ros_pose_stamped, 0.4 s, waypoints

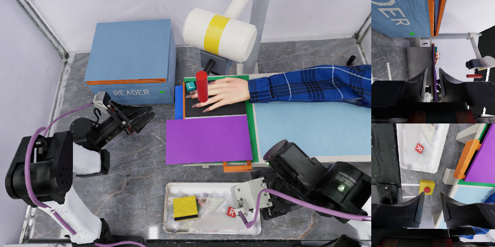R 155 -141 146, 13 35 -93, 94 26 23, 44. L 370 204 138, 71 -70 0, -1 0 100, 31. Camera -4 4 835, 43 11 -89, 6 -99 -10
right_pose: {position: {x: 0.1550, y: -0.1415, z: 0.1465}, orientation: {x: -0.580, y: -0.792, z: -0.184, w: 0.053}}
right_gripper: {position: 0.0445}
left_pose: {position: {x: 0.3705, y: 0.2039, z: 0.1384}, orientation: {x: 0.651, y: 0.271, z: 0.277, w: 0.653}}
left_gripper: {position: 0.0314}

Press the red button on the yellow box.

right_pose: {position: {x: 0.1606, y: -0.1900, z: 0.0888}, orientation: {x: -0.496, y: -0.864, z: -0.038, w: 0.075}}
right_gripper: {position: 0.0442}
left_pose: {position: {x: 0.3704, y: 0.2039, z: 0.1385}, orientation: {x: 0.651, y: 0.271, z: 0.276, w: 0.653}}
left_gripper: {position: 0.0318}
